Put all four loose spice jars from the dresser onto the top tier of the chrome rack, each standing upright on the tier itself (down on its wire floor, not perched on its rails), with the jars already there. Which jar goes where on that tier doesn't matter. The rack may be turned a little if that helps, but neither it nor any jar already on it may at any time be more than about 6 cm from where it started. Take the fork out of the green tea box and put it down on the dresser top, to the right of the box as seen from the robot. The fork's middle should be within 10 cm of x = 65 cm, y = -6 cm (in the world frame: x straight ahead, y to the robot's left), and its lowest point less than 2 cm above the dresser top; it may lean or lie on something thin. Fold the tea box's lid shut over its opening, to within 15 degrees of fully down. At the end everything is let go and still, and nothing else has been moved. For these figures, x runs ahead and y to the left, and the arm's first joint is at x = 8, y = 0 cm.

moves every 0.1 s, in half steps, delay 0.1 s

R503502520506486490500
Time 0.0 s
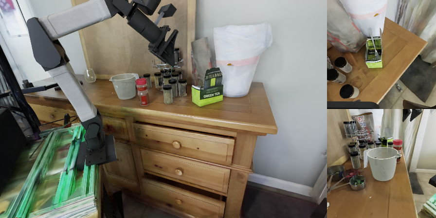C527 R505534410569567526534501406074

R504506538512472481500
R493526562519452468500
R480550577521436462500
R470572586523426459500
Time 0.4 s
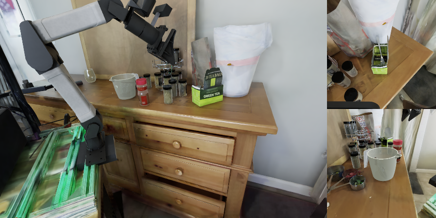C527 R504535414573557538544503410074

R465574591522420455500
R467570581521428460500
R466568569518436465500
R469566547512454481500
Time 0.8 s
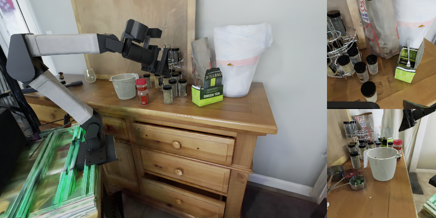C527 R497549425563541566572502430074

R470572528506470492500
R481550513502482500500
R487536507500488500500
R491522504500492500500
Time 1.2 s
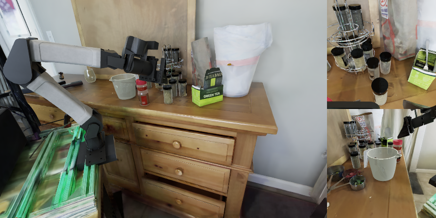C527 R494557429555536576581501441074

R492524502499494502500
R492528500497496505500
R491530498497496505500
R491530498497496505500
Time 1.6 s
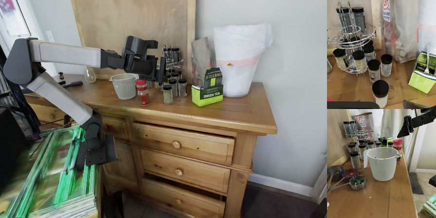C527 R494556429554534577582500442074

R493524498
R498512499
hold
hold
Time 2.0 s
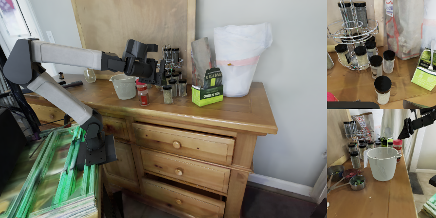C527 R493559429552536578583501444074

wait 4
R515506511501504498500
R530510521503506495500
R543522539505506495500
R550528551504506493500
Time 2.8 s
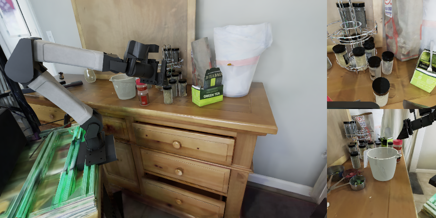C527 R495560431553534578583500444074

R547530556503506495492
R545526557503506497492
R535524547502506500495
R526524537500504502500
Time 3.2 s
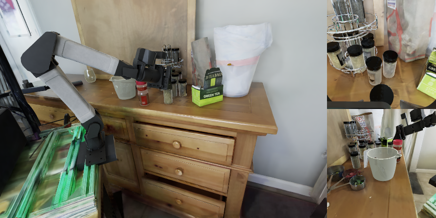C527 R500568439551536578584500445065

R519508524500506502494
R516494514502506500500
R513486509503506497500
R513482509503506497500
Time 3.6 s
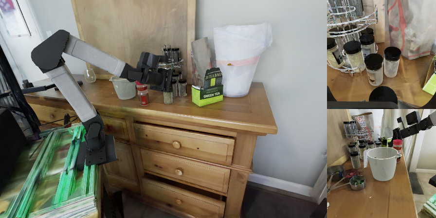C527 R501573442550538578584502445058

R510484508503504497500
R510486508
R508486508
R508488506
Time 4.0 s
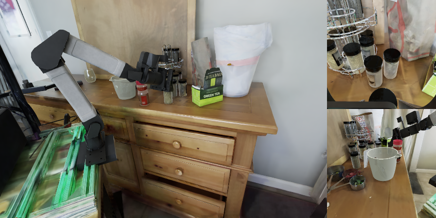C527 R501572442551537578583502444059

R507488504
R507488502501502498463
R504492501500500498463
R502496501500500500477
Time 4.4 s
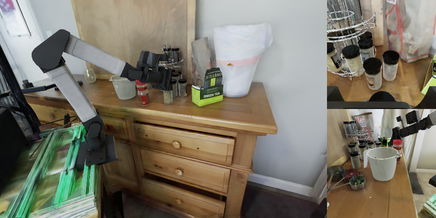C527 R502571443553536577582501443043

R500498502500500500482
R498498500500500500482
R498498500500500500482
R494484501499496502490
R493468504497492505490
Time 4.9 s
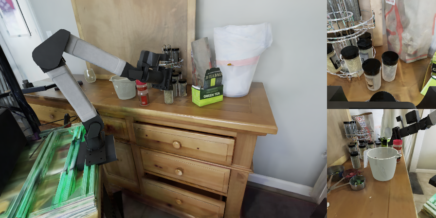C527 R503571443553536577582501443041

R495438514496482509490
R494418524495472514490
R500402539495464514490
R501404545494462516490
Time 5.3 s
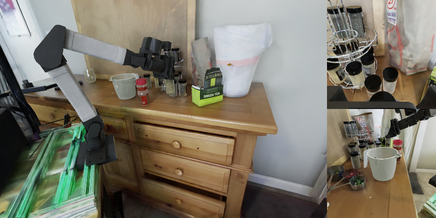C527 R506556447548534580585501448041

R505414552492462518490
R505418559493462520490
R506430563493462520490
R504438563492462518490
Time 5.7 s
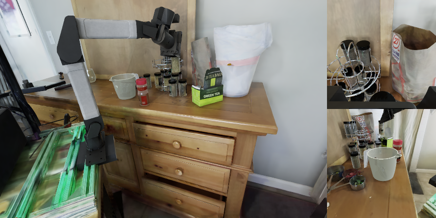C527 R514533457537533587592501461041

R496460573493462514490
R494476580495466512490
R482498585496470509490
R477508588498472507490
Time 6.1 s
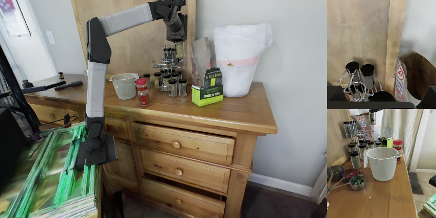C527 R520519471524531592597499475041

R472526575496476507490
R473532565496478507490
R480534534494486508490
R486528512496490507490
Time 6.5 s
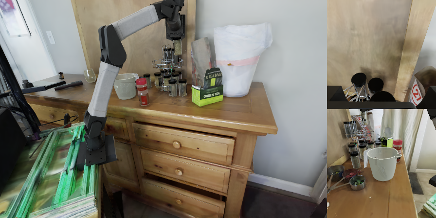C527 R518519485514530594599499485041

R489522499496494507490
R491516496497494505490
R491516496497494505490
R493516496497494505490
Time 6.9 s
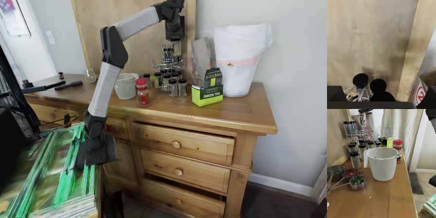C527 R517520486513531594599500487041

R491516496495494505490
R495516495495496505490
R497514497
R502508500
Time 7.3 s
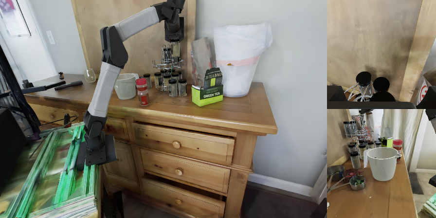C527 R515521486510532594599502489041

R506504499
R506502500
R506498499
R504494499
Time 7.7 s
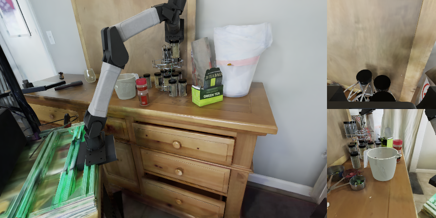C527 R515523486509534594599503490041

R503490497
R502492500
R502494500
R500498500
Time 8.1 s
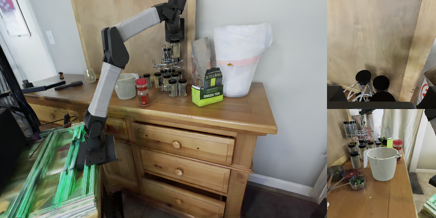C527 R515522486509533594599503489041

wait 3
R501504498
R503508495
R503508495
R501508496
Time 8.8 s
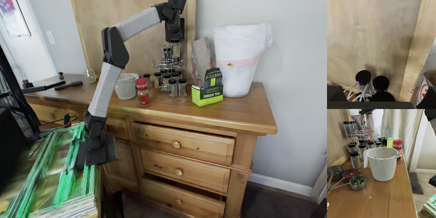C527 R516523485509533594599503489041

R499502496
hold
R502500501502500493490
R505506503506500490490
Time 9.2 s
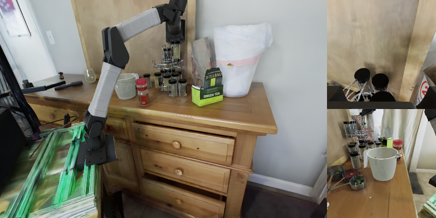C527 R516524485509534594599504489041

R502512501506500490490
R500502500507500488490
R498484499510500483490
R498474499513500480490
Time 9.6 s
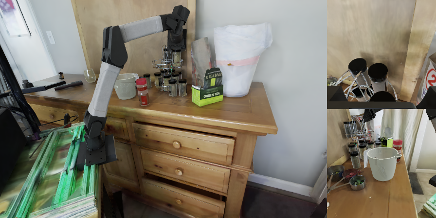C527 R517535486508537592599507489041

R493486496509500485490
R493504496506500492490
R493502496503500495490
R493502496
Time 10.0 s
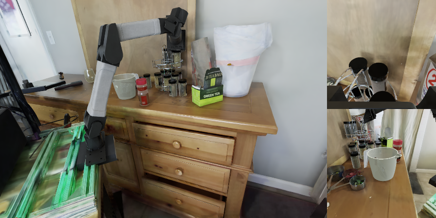C527 R516535485509534594599503489041

R495502497500500498515
R495502497500500498515
R495502497500500498514
R495502497
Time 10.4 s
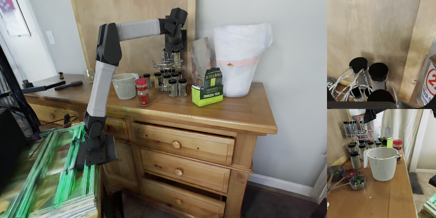C527 R516535485509534594599503489056

R495496497
R496488499
R496482499
R493470481
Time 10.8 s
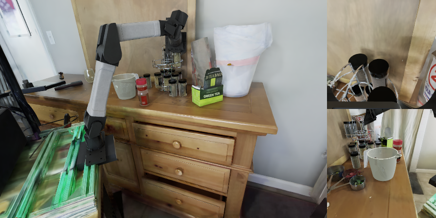C527 R516537485509535593599504490055

R489464464502500500500
R491462449500504500500
R494468436497508505500
R496494427499528504500
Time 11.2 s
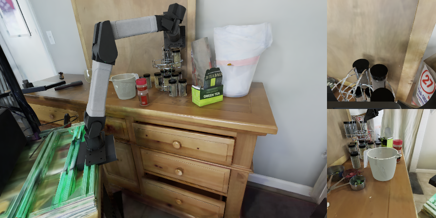C527 R516529481512531594599498488055

R495518425501544504500
R488562419500566506500
R496574419502584501500
R493588425504590501500
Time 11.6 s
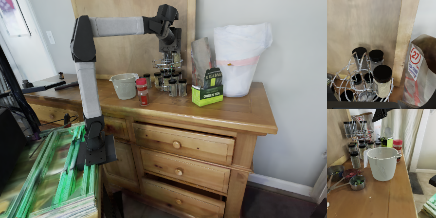C527 R511535466530534589595500468055

R491590438508592498500
R492584459508580498500
R492580467506570500500
R493570479503550503500
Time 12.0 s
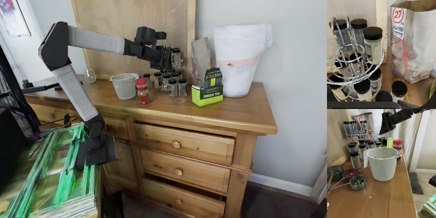C527 R502553457559537572577499437055

R486566487500532506500
R494540493500520506500
R501518498501514504500
R506502500502510501500
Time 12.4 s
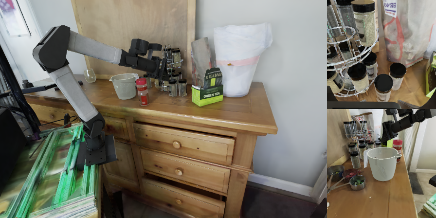C527 R499563454568540562568499426055

R505502503502508501500
R503504503
R501506504
R501506504
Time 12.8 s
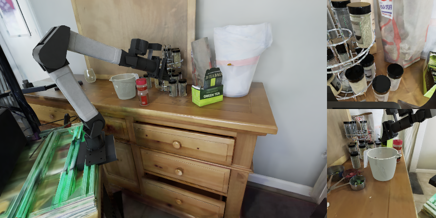C527 R500562454570539560566499424055

R501506504
R501506504
R500506502
R502506501
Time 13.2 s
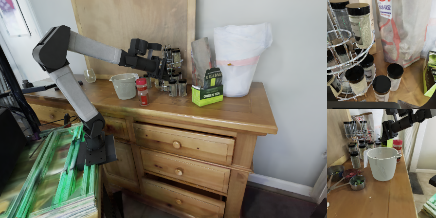C527 R500562454570539560564500424055

R502506501
R502506501
R502506501
hold
hold
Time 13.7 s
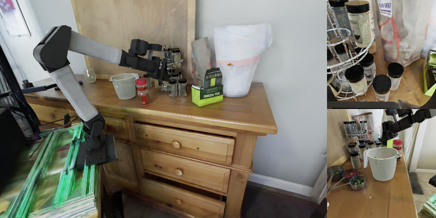C527 R500563454570540559564500424055

hold
hold
R510500514501492498500
R521504528503488497500
R533510539503486495500
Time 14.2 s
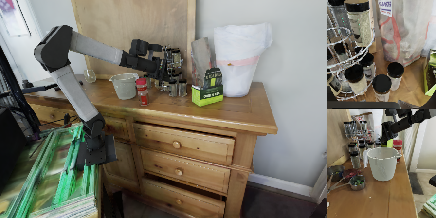C527 R500564455570540559565500424055

R544506542505486495500
R548496542506490492500
R547490538506494492500
R537492534506496492500
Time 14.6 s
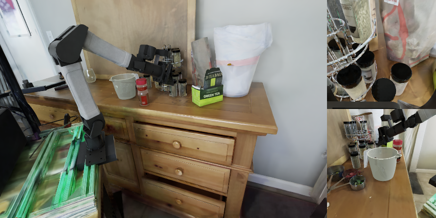C527 R505571460567542561567501426055

R532498527503496495500
R521494517503496495500
R515486511503496495500
R510478508505496495500
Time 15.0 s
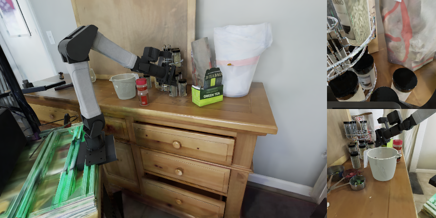C527 R509573463567542561568501426055

R510478506505496495500
R510478506503496495467
R510480506503496495467
R507482504503496495480
